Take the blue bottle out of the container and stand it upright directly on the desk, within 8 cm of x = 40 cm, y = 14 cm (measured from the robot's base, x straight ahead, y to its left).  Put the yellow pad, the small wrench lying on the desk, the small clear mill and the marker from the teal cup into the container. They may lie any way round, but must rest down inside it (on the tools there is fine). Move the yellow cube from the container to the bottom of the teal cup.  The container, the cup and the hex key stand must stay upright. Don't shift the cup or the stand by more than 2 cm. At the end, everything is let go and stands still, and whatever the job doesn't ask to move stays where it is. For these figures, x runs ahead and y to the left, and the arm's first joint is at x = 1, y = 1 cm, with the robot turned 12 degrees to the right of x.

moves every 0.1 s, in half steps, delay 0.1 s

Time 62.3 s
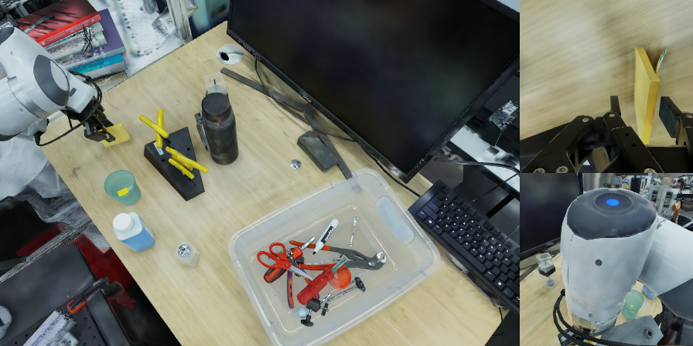C564 R396701382521598504472502596043e398569285

R493502508
R495502505
R497504503
hold
hold
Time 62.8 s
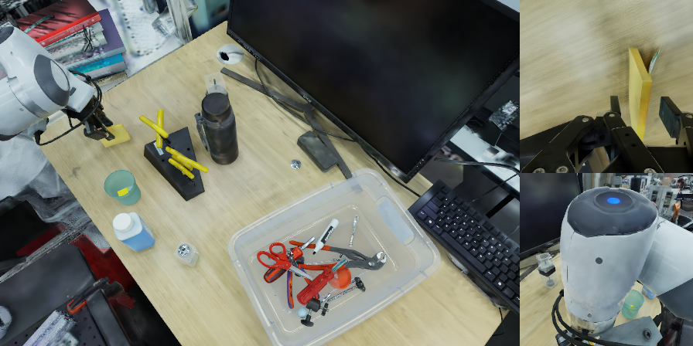C564 R395702383520598505472500596043e398569285

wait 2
R499498496
R499498496
R499498496
R499498496
R499498496
R499498496500500500460
R499498496500500500460
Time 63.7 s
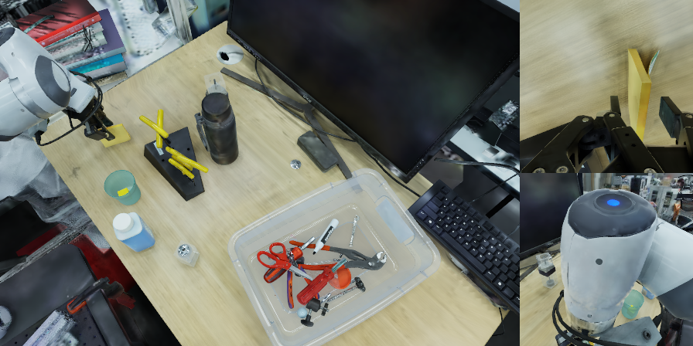C564 R395702383520598506472500596040e398569285

R499498496500500500460
R500498498500500500470
R500496498500500500480
R500496498500500500491
R500496498
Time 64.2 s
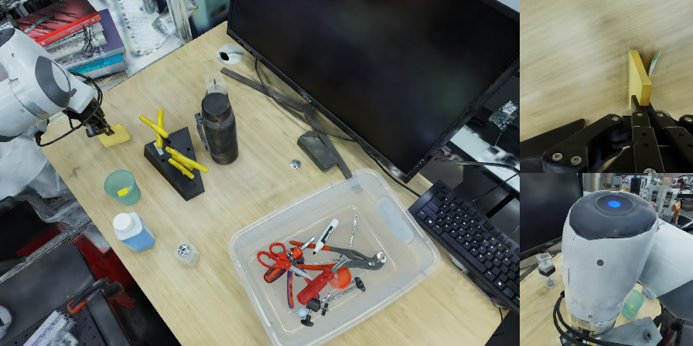C564 R395702383520598505472500596002e398569285

R500496498
R500496498
R500496498
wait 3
R500480500
R500458500
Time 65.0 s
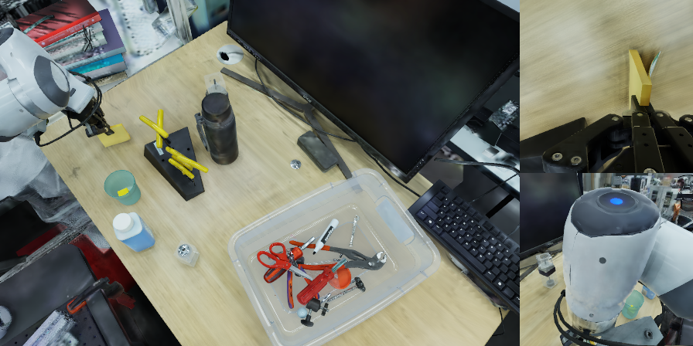C564 R395701383520598506472500596002e398567284

R506414499
R511378493
R527346482496494499497
R541328472496492499497
R561326462494488499497
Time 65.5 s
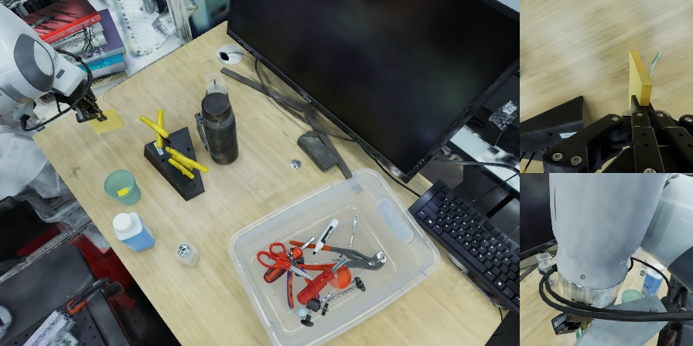C564 R396681385519598508472497596002e395561276

R576332454494488499497
R593344447494484499497
R602356443492482500497
R615374436492480502497
R623386434492478502497
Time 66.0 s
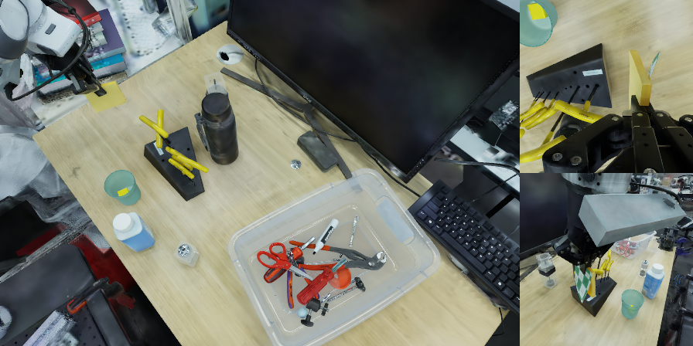C564 R413651378518598509466498594002e391550259

R634402429492476502497
R641414426492474502497
R647432422493474504497
R650446420493472504497
R654466417495470503497
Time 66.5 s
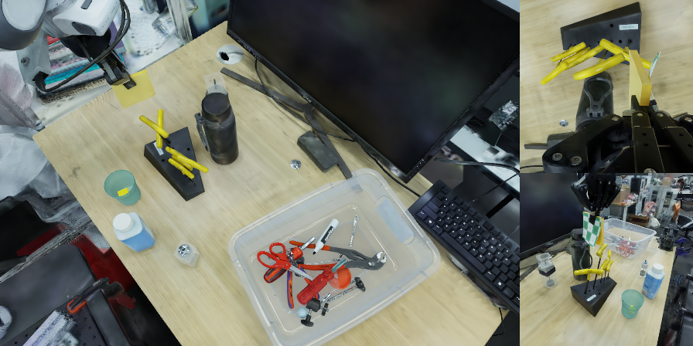C564 R440634366517598510454499589002e389546249

R653482415495468503497
R650502411495468503497
R649516414495468503497
R647530416497468503497
R649540422498466502497
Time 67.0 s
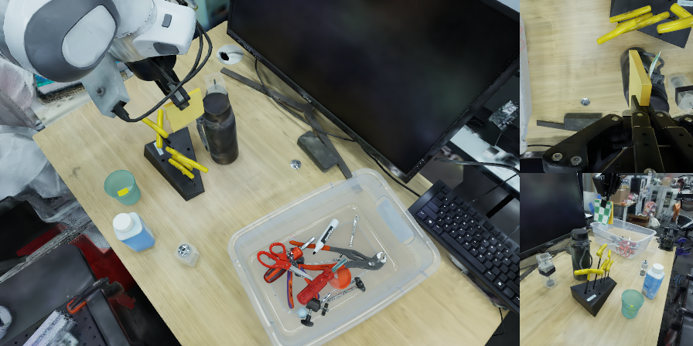C564 R469633349514599510440500580002e393546245

R652552429500466502497
R656562435500466502497
R659568440502466502497
R664568445502466502497
R672560452502466500497
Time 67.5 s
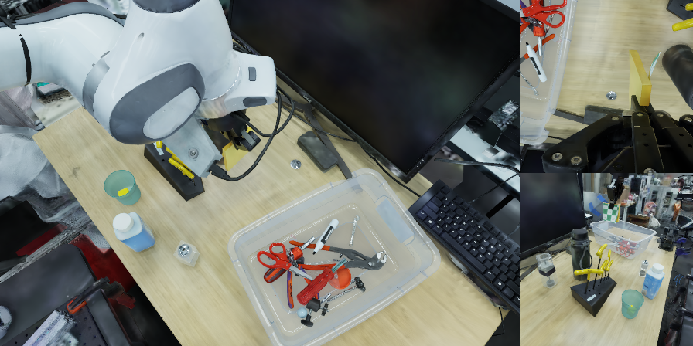C564 R495642332511599513427500568002e401548246

R679552458502466500497
R685548467502466500497
R691548474502466500497
R692560478502466500497
R688574481502466502497
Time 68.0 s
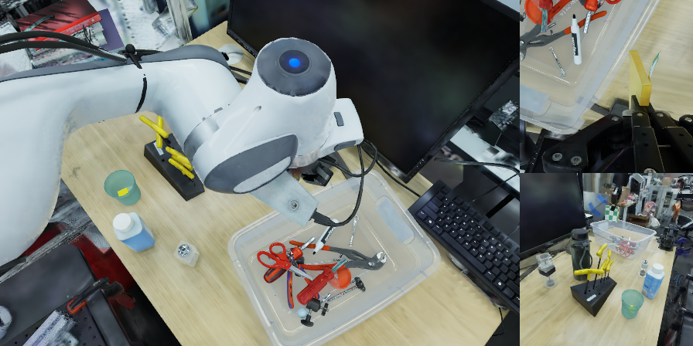C564 R525649321512598516416501555002e417555249

R673602486501468504497
R661624489501470504497
R634652497501474504497
R611672502503478505497
R584676508503484503497
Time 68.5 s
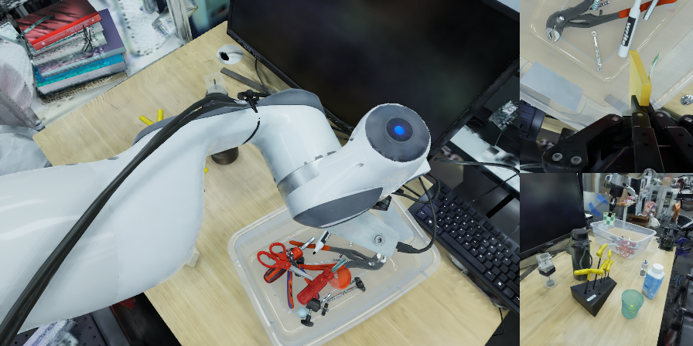C564 R548668315509598517409501542002e437571254

R568672512504488501497
R551646515504492501497
R536620517504492501497
R530588514506494499497
R525568513506494499497
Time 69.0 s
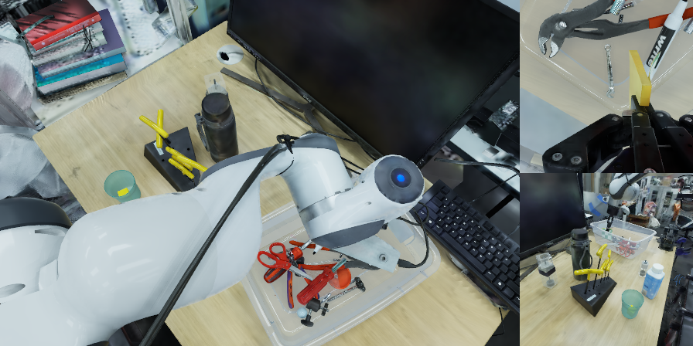C564 R554693315507598517408500539002e447585257

R523550509506496499497
R520542508504496501497
R518532508504496501497
R518528508504494501497
R516524507504494501497
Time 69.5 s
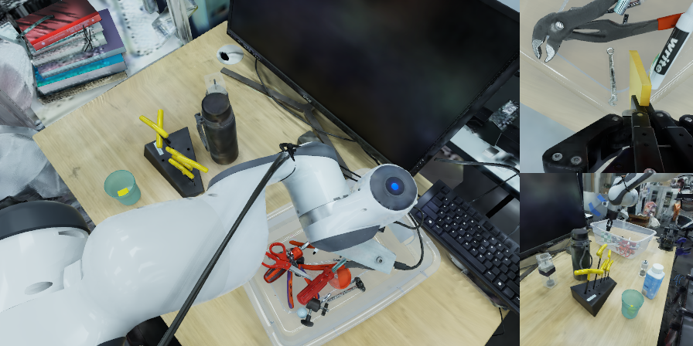C564 R555698316508598517408501539002e449589257

R516522507504496501497
R515522505
R515522505
R513520503
R511514504
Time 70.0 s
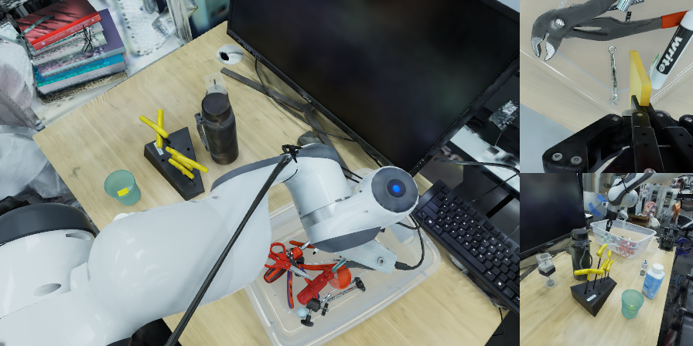C564 R556700316507598519407500538002e450590257

R507506505
R503498503
R498494502
R494494501
R493496497
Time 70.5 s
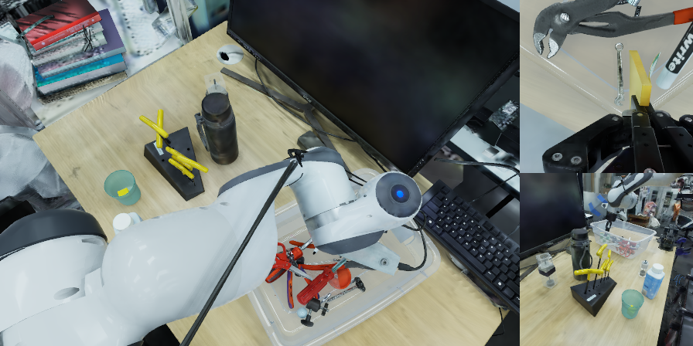C564 R558701317508598520407500537002e452593257

R491498496
R493498495
R493498495
R495498497
R495498497
